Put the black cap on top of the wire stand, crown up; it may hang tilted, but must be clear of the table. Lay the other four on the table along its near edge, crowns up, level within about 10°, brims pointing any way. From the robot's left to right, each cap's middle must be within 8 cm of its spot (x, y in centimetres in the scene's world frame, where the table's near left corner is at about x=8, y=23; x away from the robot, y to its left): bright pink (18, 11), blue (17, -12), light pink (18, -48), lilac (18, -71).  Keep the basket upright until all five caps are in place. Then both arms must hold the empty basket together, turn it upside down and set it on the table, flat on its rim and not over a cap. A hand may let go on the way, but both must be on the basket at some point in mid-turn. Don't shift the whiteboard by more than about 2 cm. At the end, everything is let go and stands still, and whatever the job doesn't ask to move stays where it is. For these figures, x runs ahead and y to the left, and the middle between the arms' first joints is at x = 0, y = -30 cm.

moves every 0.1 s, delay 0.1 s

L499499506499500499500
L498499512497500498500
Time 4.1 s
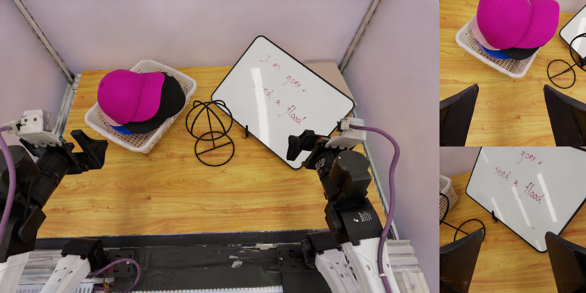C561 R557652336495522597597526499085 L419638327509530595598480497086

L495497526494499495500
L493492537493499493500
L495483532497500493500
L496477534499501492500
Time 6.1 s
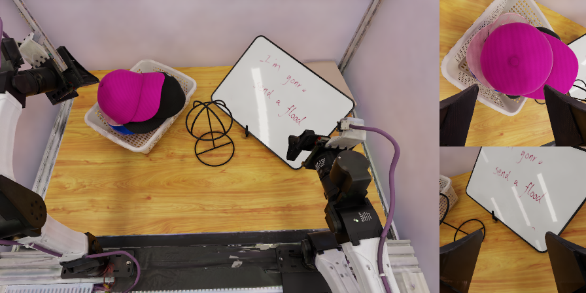C561 R557652336495522597597526499085 L403643377527558576585448510086

L496485507502501496500
L496487507502501496500
L496487508501501496500
L497487506502501497500
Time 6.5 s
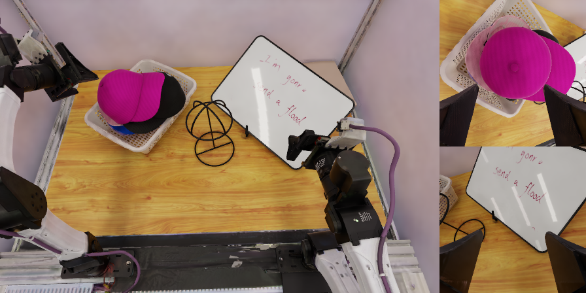C561 R557652336495522597597526499085 L402643379529558576583446510086

L498486503
L499486500
L499485499
L499485499
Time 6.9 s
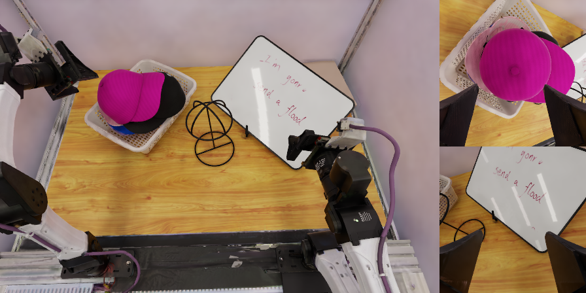C561 R557652336495522597597526499085 L402643380530558575583444510086

L499485499
L499486500
L499490500
L500494499
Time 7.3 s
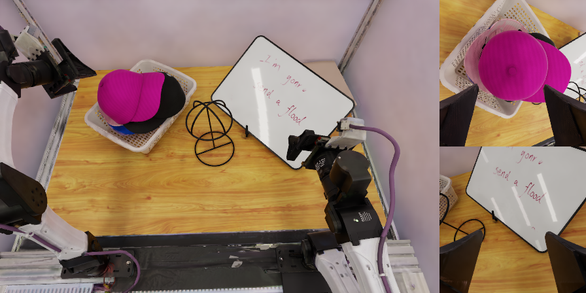C561 R557652336495522597597526499085 L402641380531557576582444509086

L500498499
L500498499
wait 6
L502502502
L503505504
L507512510501500500489
L511519515501500499489
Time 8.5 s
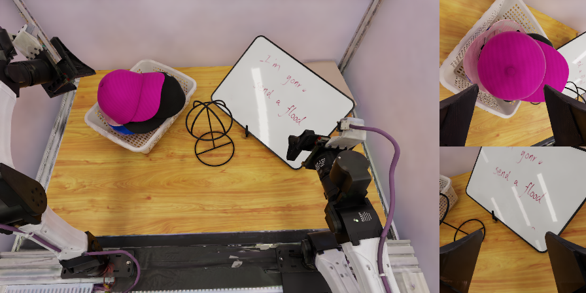C561 R557652336495522597597526499085 L402640380531556577582443509083

L516528518501500499487
L519537518500500499494
L521540516
L519538515
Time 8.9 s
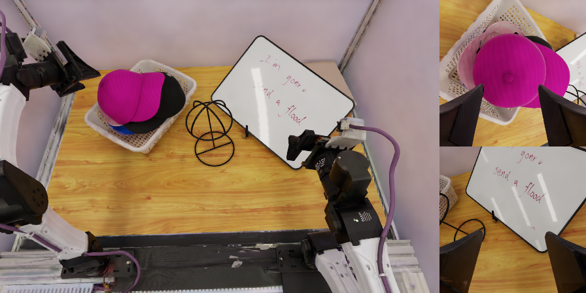C561 R557652336495522597597526499085 L405645383533555577581441508071

L515533513
L514529511
L510524509
L508521507
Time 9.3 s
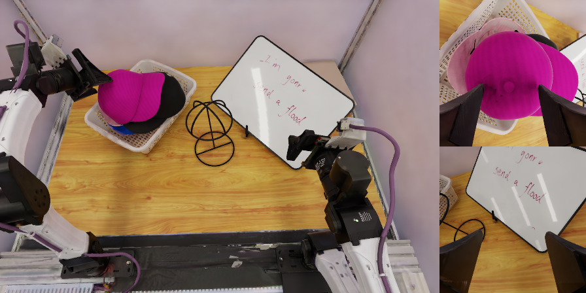C561 R557652336495522597597526499085 L410652386533555577580441507071

L506517505
L505515503
L505515501
L505515501
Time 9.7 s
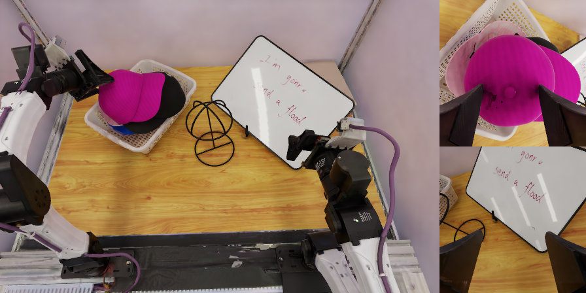C561 R557652336495522597597526499085 L410653387532553578581441507071

L505515500
L506515500
L505513499498500501460
L503509499498500500460
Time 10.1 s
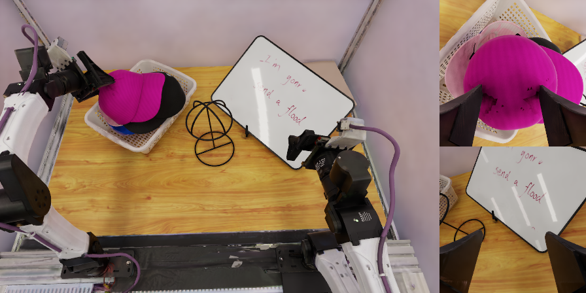C561 R557652336495522597597526499085 L411655387531554578581442507065

L501506499499500500460
L499502500500499500467
L499501501500499500472
L498501500500500500472
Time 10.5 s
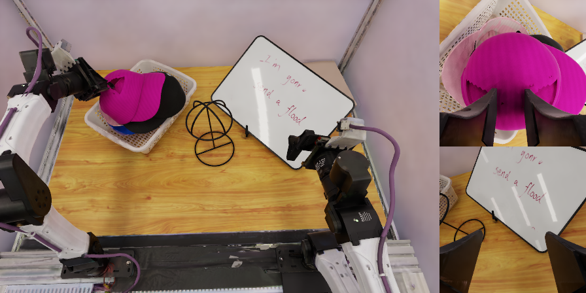C561 R557652336495522597597526499085 L412656387531554578581442508028

L499501500500500500472
L499497500
L499494500
L499482500
L499470500
L499456500
L499446502
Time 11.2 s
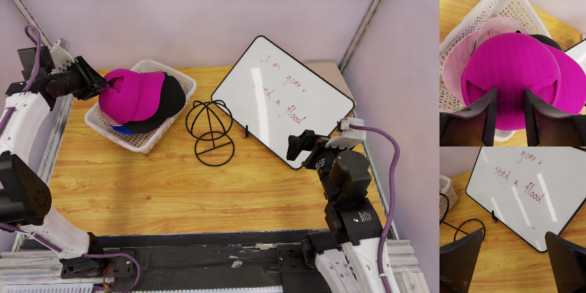C561 R557653336495522597597526499085 L412653387531555578581442509028

L500454501
L500466499
L501486497496500499490
L501496498495500499490
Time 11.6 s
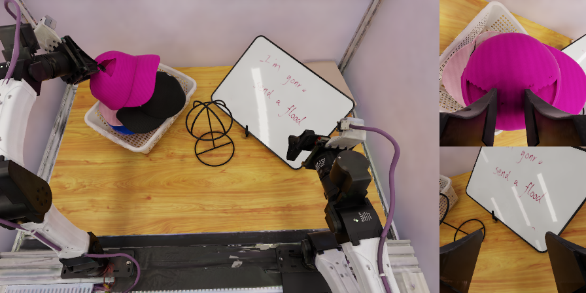C561 R557653336495522597597526499085 L411638388530553579581442507028

L500499499497500500490
L500496501
L500492502
L501490502
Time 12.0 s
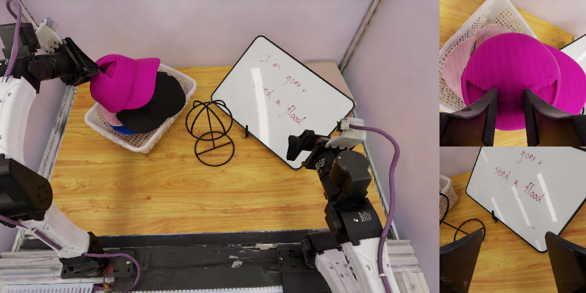C561 R557653336495522597597526499085 L411640387530556577581442510028

L501491502
L501494502
L501499501
hold
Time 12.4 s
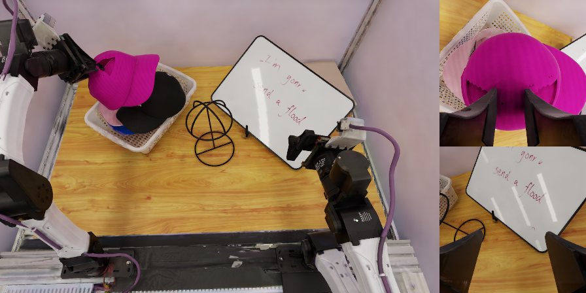C561 R557653336495522597597526499085 L411638387530554578581443509028

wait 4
L499501495499499500490
L496503491498497500490
L490506480496492502490
L484510470494487503490
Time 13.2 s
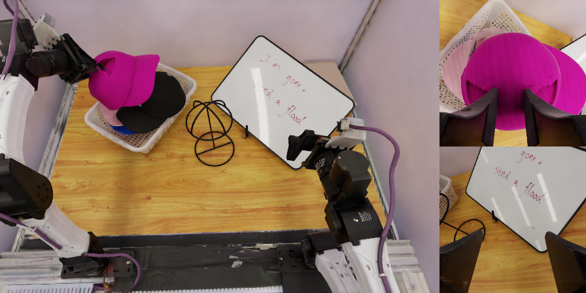C561 R557653336495522597597526499085 L411639387530556578581443510028

L477511459493481505490
L473505454494479506490
L475501461496481506490
L473504462495480506490
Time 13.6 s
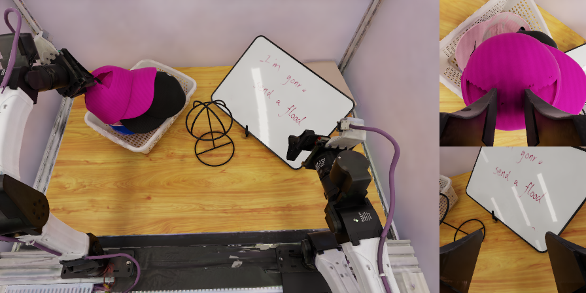C561 R557653336495522597597526499085 L408642375516562576581447526028

L470511462494478506490
L471516464493479505490
L468516460492478505490
L467512459493477506490
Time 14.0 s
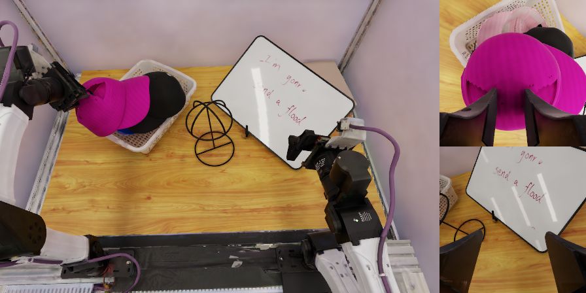C561 R557653336495522597597526499085 L404645367504567575579452539028

L469512461494479506490
L469514458493478506490
L468515456493477506490
L469516459493478506490
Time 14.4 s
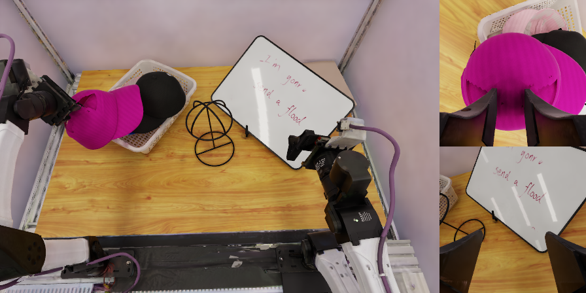C561 R557653336495522597597526499085 L398647355488571570572458555028

L468518456492477506490
L468519455492477507490
L470519457492478507490
L470521455492477507490
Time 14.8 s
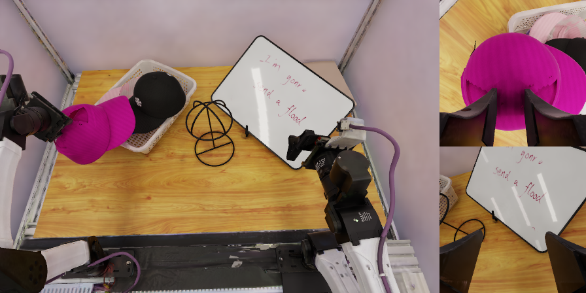C561 R557653336495522597597526499085 L393650345475573563564464567028

L470522454492477507490
L471522457492478507490
L471524455491477507490
L471526455491477508490
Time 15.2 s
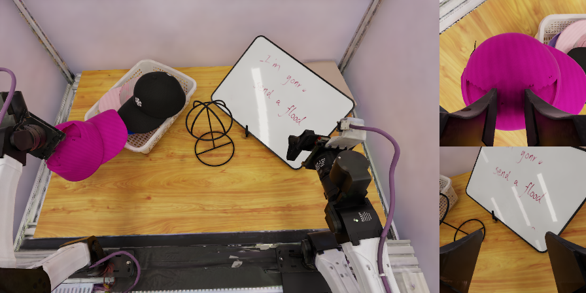C561 R557653336495522597597526499085 L387655334461575553552471580028

L473526458491478508490
L473528457490477508490
L473529457490477509490
L475528460490478509490
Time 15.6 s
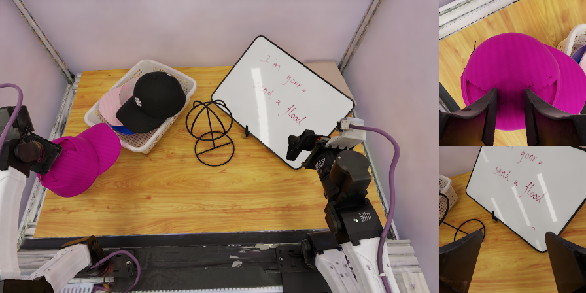C561 R557653336495522597597526499085 L383662324450577540539479589028

L475532458489479509490
L476533460489479510490
L478529465491482509490
L481529471492484509490
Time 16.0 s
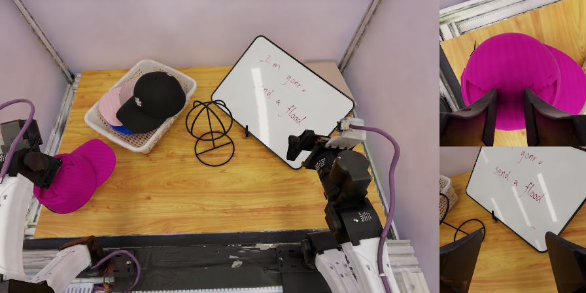C561 R557653336495522597597526499085 L380670316443578527528488595028

L482526477495487508490
L484526480496488508490
L485519484497490507490
L486514488499492507490
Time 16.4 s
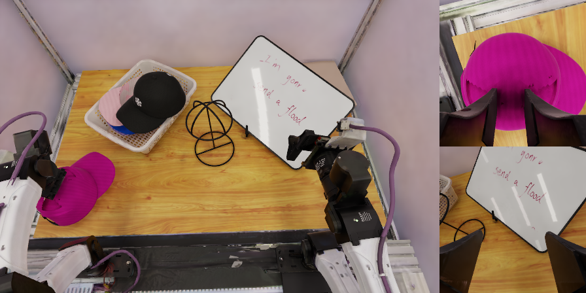C561 R557653336495522597597526499085 L378679311440578517521494598028

L487513490499493507490
L488515489498494506490
L489514489498494506490
L489512490498495506490
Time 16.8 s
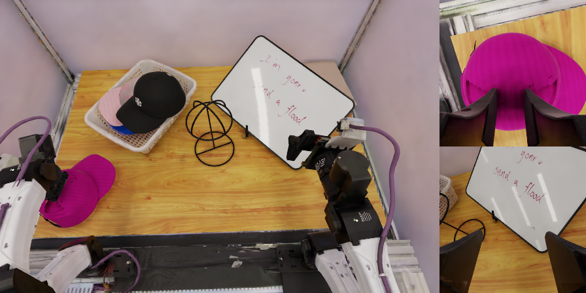C561 R557653336495522597597526499085 L378683311439577517519494598028

L489510489498495506490
L489510489498495506490
L490511488497495506490
L490510488497495505490
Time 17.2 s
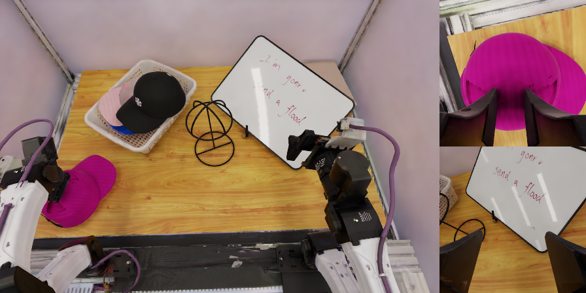C561 R557653336495522597597526499085 L377685311438577517519493598028

L490508488497495505490
L490506488497495505490
L490506488497495505490
L490506487496495505490
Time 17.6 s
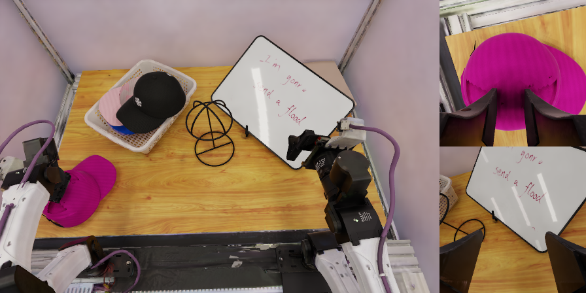C561 R557653336495522597597526499085 L377686312438576518519492598028

L490506486496495505490
L492504488497495505490
L494501492498497504490
L496499496
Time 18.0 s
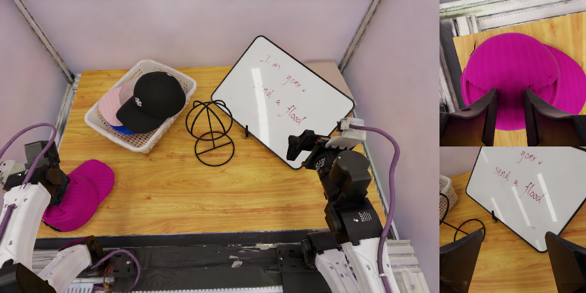C561 R557653336495522597597526499085 L376687309435575513515496599028

L498498499
hold
hold
hold
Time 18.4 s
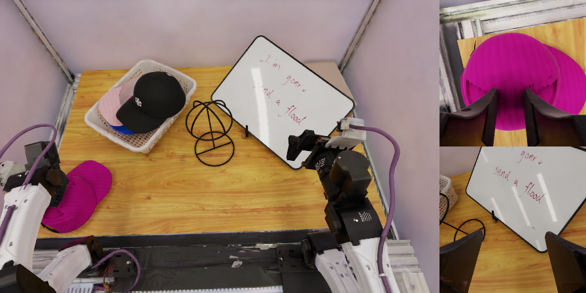C561 R557653336495522597597526499085 L375687308434574512514497599028

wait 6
L501501500500500499514
hold
hold
L501500500500500499489
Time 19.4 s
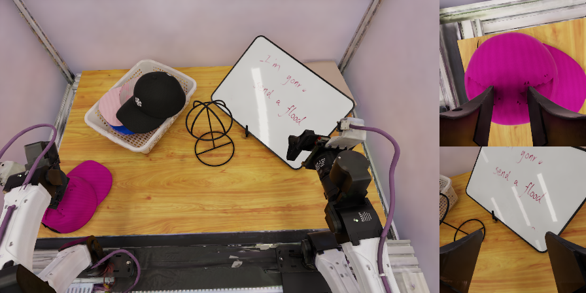C561 R557653336495522597597526499085 L375687308433574512514496599041

L501501500500500499487
L501501500500500499490
hold
hold
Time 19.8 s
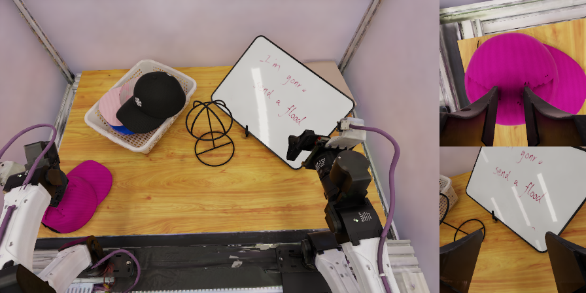C561 R557653336495522597597526499085 L375687308433574512514496599029

hold
L502495500500501499525
L502490500500501499525
L502477501500501499538
L501463502500501500521
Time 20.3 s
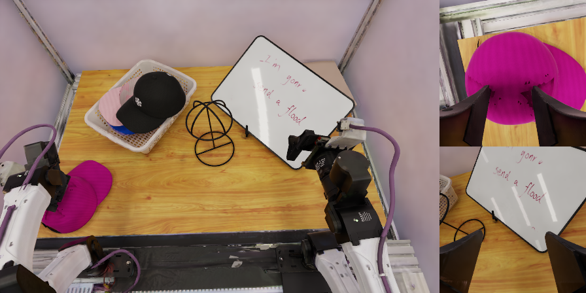C561 R557653336495522597597526499085 L375687308434574512514497599055

L503452506500504500524
L507451508499508499511
L514460512497514499510
L519468516495520498500
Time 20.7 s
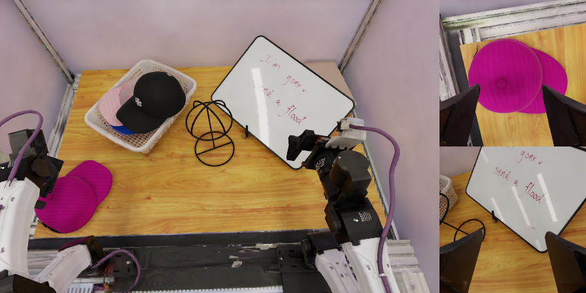C561 R557653336495522597597526499085 L374673311433573516516492598082

L525477522494526498500
L526479525494528498500
L528478529496530499500
L528477532497531499500
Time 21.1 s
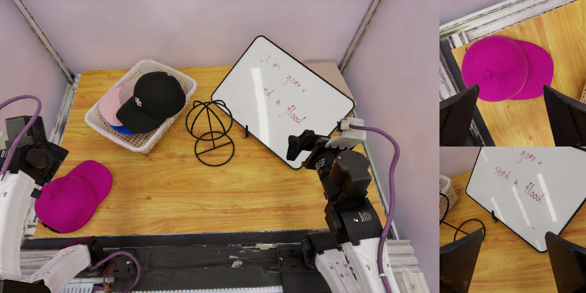C561 R557653336495522597597526499085 L380666318440575528536494593084

L529476533498531499500
L529476535499531500500
L530476536500532500500
L531475537501532500500
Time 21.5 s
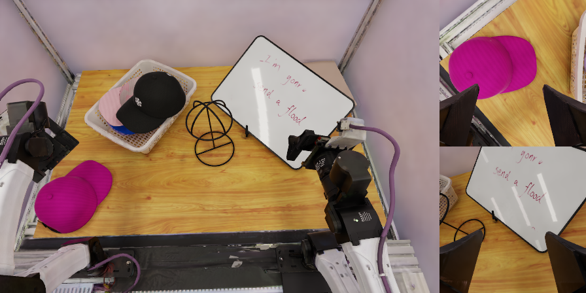C561 R557653336495522597597526499085 L388660328452577542562496578084

L531474539502532500500
L532473541503532501500
L534473541504533501500
L534474541505533501500
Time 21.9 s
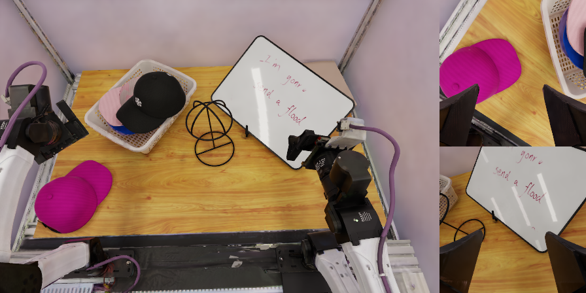C561 R557653336495522597597526499085 L394655337464578552579496561084

L535474541505533501500
L535474541506533501500
L536475541506533501500
L537475540507533501500
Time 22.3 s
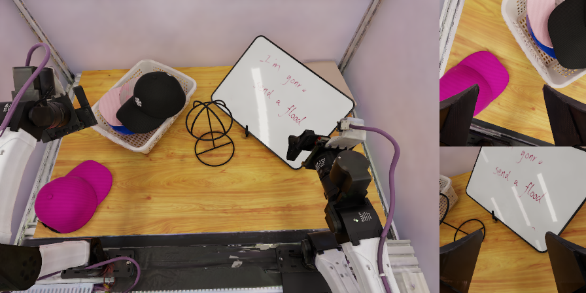C561 R557653336495522597597526499085 L403650349482577561594495534084

L537476539507533501500
L538476539508534501500
L539478539509534501500
L539479538509534501500
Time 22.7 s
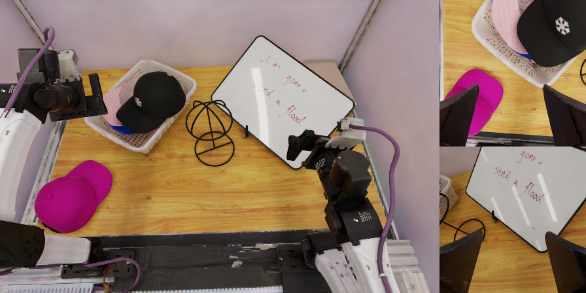C561 R557653336495522597597526499085 L411646359499576565600495507084

L540480537509534500500
L541480536510534500500
L541482534510534500500
L542483532510534500500
